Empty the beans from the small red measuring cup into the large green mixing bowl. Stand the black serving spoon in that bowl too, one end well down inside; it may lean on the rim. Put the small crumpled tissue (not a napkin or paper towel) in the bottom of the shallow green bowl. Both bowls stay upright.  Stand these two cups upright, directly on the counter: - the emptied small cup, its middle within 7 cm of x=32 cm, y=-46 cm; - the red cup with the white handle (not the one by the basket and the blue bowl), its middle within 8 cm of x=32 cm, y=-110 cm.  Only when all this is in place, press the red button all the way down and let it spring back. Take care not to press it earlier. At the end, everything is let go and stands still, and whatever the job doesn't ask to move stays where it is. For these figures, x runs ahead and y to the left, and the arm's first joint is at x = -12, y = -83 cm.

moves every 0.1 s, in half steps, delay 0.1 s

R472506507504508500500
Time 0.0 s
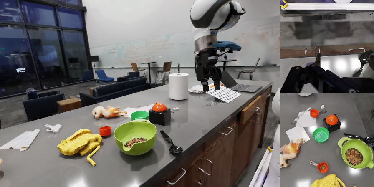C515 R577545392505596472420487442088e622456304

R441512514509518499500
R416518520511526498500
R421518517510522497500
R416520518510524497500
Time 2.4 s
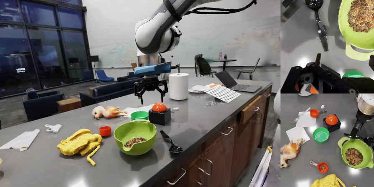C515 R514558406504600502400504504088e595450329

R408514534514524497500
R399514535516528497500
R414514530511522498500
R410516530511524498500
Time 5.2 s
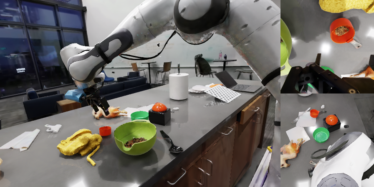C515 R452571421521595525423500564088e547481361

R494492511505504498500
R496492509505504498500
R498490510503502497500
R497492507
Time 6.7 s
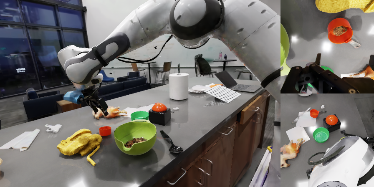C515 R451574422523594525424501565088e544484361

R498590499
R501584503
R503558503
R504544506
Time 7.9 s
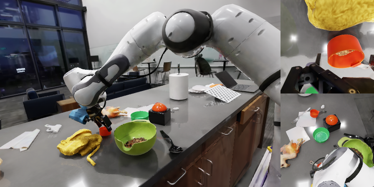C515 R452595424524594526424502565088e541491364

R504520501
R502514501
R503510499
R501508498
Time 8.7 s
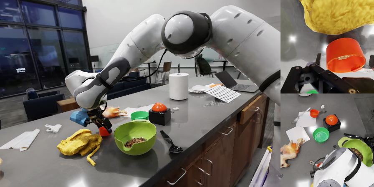C515 R452598424523594526424501565088e540492364

R506496500
R505492498
R504490495
R502492494
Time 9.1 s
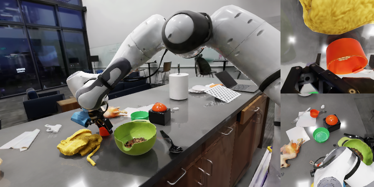C515 R453599425522594526424500565088e541491364

R501496496
hold
R499502497
R499504497
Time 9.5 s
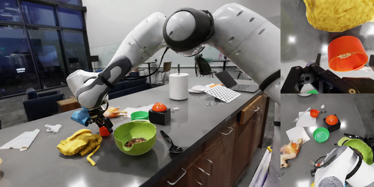C515 R453597424522594526424500565088e541490364

hold
hold
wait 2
R497502501500500500460
R497502501502500501460
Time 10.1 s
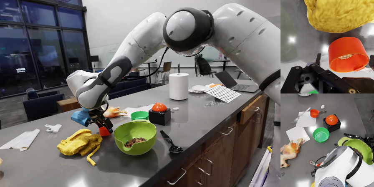C515 R453598424522594526424500565086e542490364

R497502501502500501460
R497502501500500500460
R500502500501500498460
R500502500501500498460
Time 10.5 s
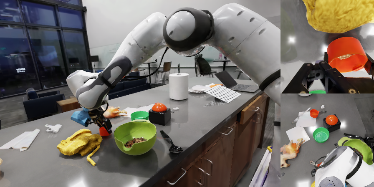C515 R453598424522594526424500565064e542490364

R499502502501500498460
R500454500501500498460
R500406500
R500362500498498499490
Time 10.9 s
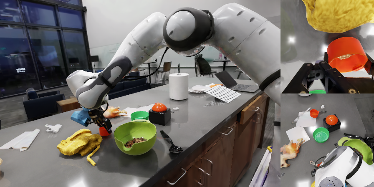C515 R453596424522594526424499565064e542489364

R501330496494494500490
R506320489485484501490
R508324484475476503490
R525338473468468505490
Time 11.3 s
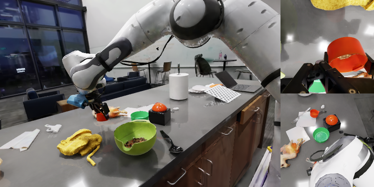C515 R452574425520594527422499562064e546482361

R539350464464462506490
R558388449464462506490
R571420435466464504490
R584446425469466503490
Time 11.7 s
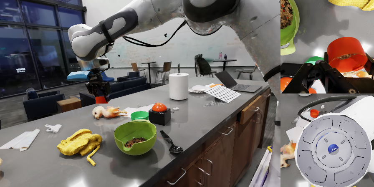C515 R455553422512598516413503548064e554473360

R569470436476476502490
R571482435480478501490
R575490432482478504490
R582494424479478505490
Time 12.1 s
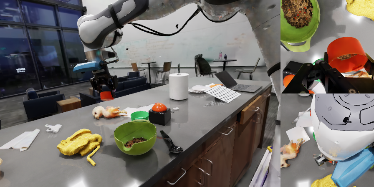C515 R464548415511599508407507537064e563465356

R570492439483482506490
R574490440484482509490
R575490436484480509490
R582492430481478510490
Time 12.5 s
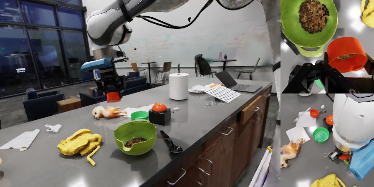C515 R474548407510599501405510528064e571459350

R567492442486484510490
R568494440486482510490
R569498436483480511490
R575502430481478512490
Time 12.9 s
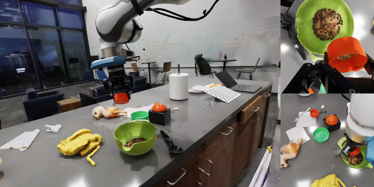C515 R484548399509599494402510520064e579455344

R561500446485482511490
R557514451483480511490
R554530452481476512490
R555544450475474514490
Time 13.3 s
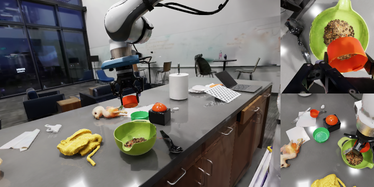C515 R493551391509599487401510509064e585452338

R543562461475474514490
R530572471477474515490
R519578479479476516490
R508558486482482513490
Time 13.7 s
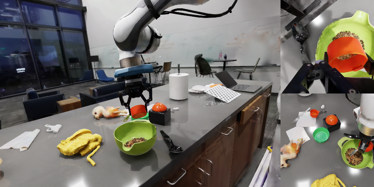C515 R500561386508597478400507495064e586452336

R497556492477486510490
R488548498473488509490
R482546502471488508490
R479536505476492508490
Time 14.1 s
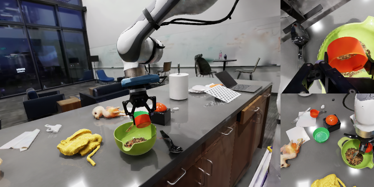C515 R503571383509595470401505487064e584453340

R475520503467494507490
R473506503458496503490
R476494502451498501490
R474490505447500499490
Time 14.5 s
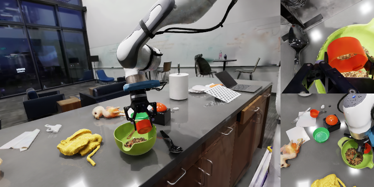C515 R504576383510590458401504484064e580455347

R474490507445500499490
R472490507444500500490
R470490506444500500490
R470490506444500500490
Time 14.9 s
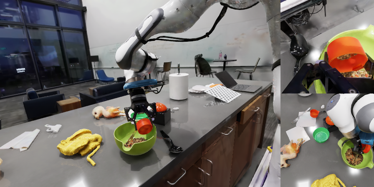C515 R504576382513578439401504484064e574461358

R471490508444500500490
R471492508444502500490
R472488511444502500490
R472484511445502499490
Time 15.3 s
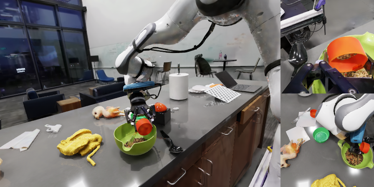C515 R504576381516560422401504483064e569469369

R474476512445502499490
R474468512445502499490
R474462514445502499490
R474456514445504499490
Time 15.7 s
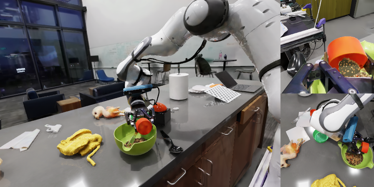C515 R504574381517539409402503483064e565480379

R473464515460504500490
R475474516474504501490
R475478514486502503490
R477476510490502503490
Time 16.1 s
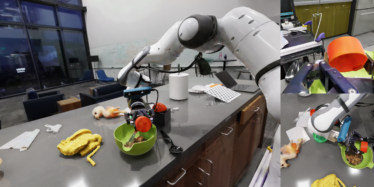C515 R504572381517523404402502483064e563489385

R478476507493502502490
R480478507493504502490
R485486507495504502490
R492494505
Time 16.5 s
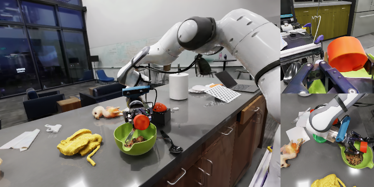C515 R502569382517521404401501483064e563490386

R497498503
hold
hold
hold
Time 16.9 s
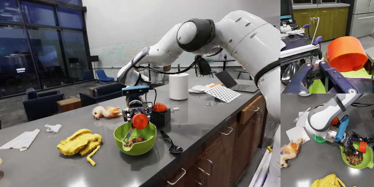C515 R501569383516519403401500484064e562491386

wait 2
R501496498516500502490
R501492498533500504490
R503482499548498508490
R508472495559498507490
R512440485566496508490
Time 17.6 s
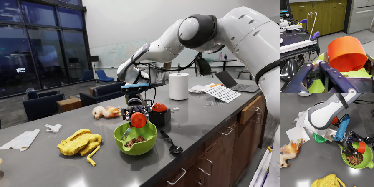C515 R498568384513529405401499486064e564486383

R514416480566496508490
R504412465568496506490
R495420456568496506490
R481448442566496508490
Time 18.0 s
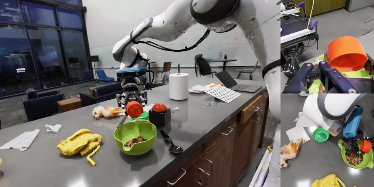C515 R495555383512554416401499486064e568471370

R472472434562496506490
R479494443550496504490
R476510444545496504490
R468518448545498506490
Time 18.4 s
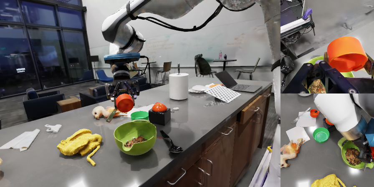C515 R487546373510573433401499485064e573460355

R463520450545498506490
R457518443547498505490
R455516443547496505490
R453514444547496507490
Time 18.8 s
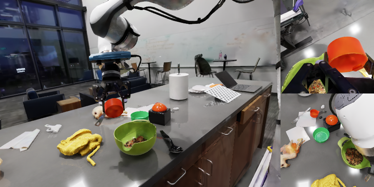C515 R478547364508584446401500485064e574457347

R452518446550496508490
R451524449552496509490
R462524460546496509490
R465538463548496508490
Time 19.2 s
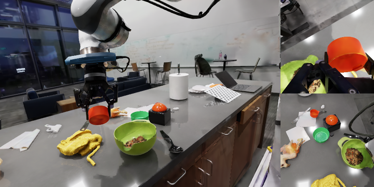C515 R468549354506593464401501485064e574456341

R464550470552496509490
R477544481544494508490
R481560482543494510490
R484574492545494511490
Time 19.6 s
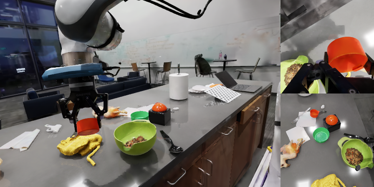C515 R462555348504598483401501486064e573456338

R487570500541494509490
R493580497540492508490
R494588500540492508490
R495592502539490510490
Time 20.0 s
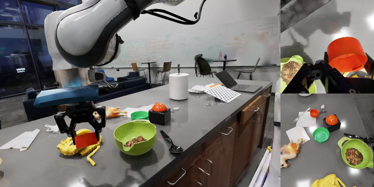C515 R460565347502600502401502488064e571456336

R497598501539490510490
R497600501539490510490
R497596501537490510490
R496572499527488508490
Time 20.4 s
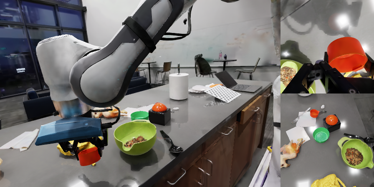C515 R460579348499598521401501488064e566458337

R495562496519488507490
R494552500513488505490
R494546500511488504490
R494542498509488505490
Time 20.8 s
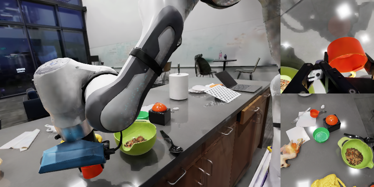C515 R460588348498595530401501489064e561461338

R495538496507488505490
R496532494505488504490
R497526492505486504490
R495524492505486504490
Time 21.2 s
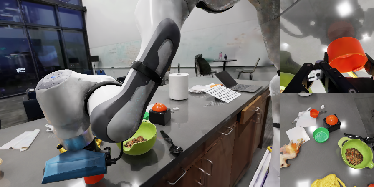C515 R460594348498595531401501489064e558463338

R495522492505486504490
R497522492505486504490
R497518492505486504490
R497512492505488504490
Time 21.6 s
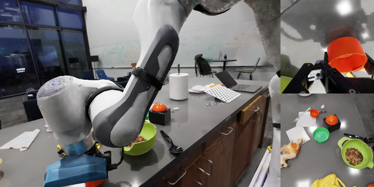C515 R460596348497595532401501489064e557464339

R497508492503488503490
R495504492503486503490
R495502492503486503490
R495502492503486503490
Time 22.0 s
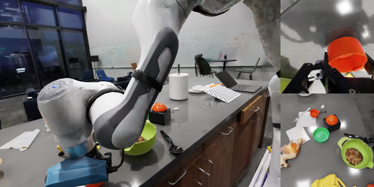C515 R460597348497594533401501489064e556464339

R498502493502488501490
R501502496502492501490
hold
hold
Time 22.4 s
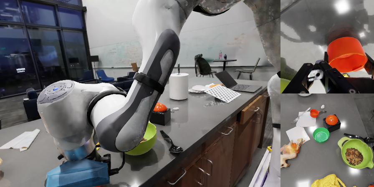C515 R459598347494594534401500485064e556464338

R506500502
R506500502
R506500502
R506500502
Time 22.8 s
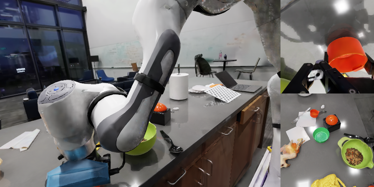C515 R459598347494594534401499483064e556464338

R506500502
R506500502
R504500501
hold
hold
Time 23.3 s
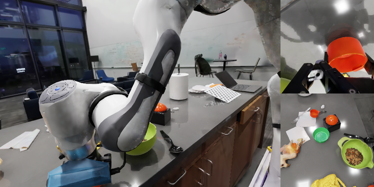C515 R460598348494594534401500483064e556464338

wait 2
R501500498500500500524
R501498498500500500524
R501498498500500500524
R498496499500500500518
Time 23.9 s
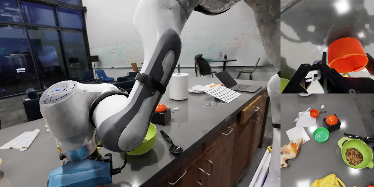C515 R460598347494594534401500483074e556464338

R494494500500500500509
R494492500
R494494500
R494494500
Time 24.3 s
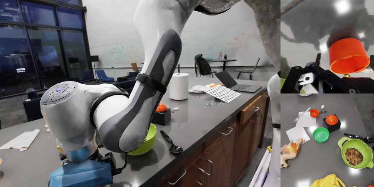C515 R461598347494594534401500483088e556464338

R494496500
R496498500
hold
hold
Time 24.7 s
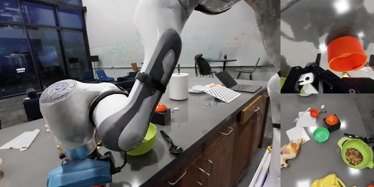C515 R460597348494594534401500483088e557464338

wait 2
R504460484
R508418469
R520380475493500502500
R534356489490498505500
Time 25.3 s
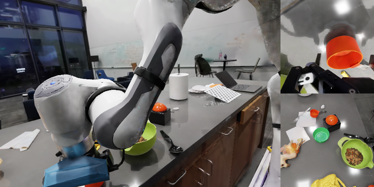C515 R459593345495594533401500483088e559462337

R564364528485498507500
R592380556479496509500
R606418570479496509500
R606446570481496510500
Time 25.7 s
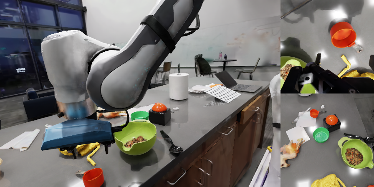C515 R464573347493597523402497482088e574455332

R599468565483496511500
R594484561483496511500
R590492562482498513500
R587496563484498513500
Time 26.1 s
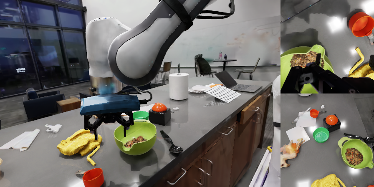C515 R478567357490599512402493481088e589451328

R587498565484498513500
R587498565487498512500
R586498562487500512500
R586498562487500512500
